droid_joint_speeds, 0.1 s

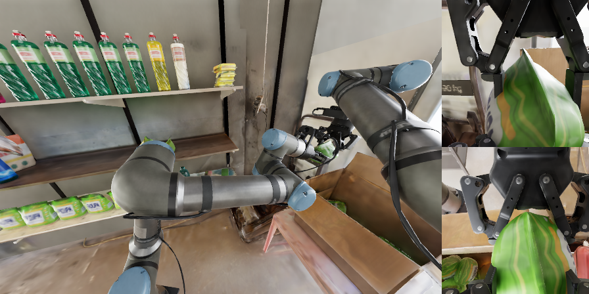R joints -97 -95 -62 -125 108 237, 431 -405 478, -16 35 -92, 91 41 0, 64. L joints 21 -71 84 -166 -87 -1, 430 -391 453, 37 -83 -43, -91 -41 0, 58. Camera -101 -26 761, 89 14 -43, 12 -99 -7

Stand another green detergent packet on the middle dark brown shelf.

[0.00, 0.00, 0.00, 0.00, 0.00, 0.00, 0.00, 0.00, 0.00, 0.00, 0.00, 0.00, 0.00, 0.78]
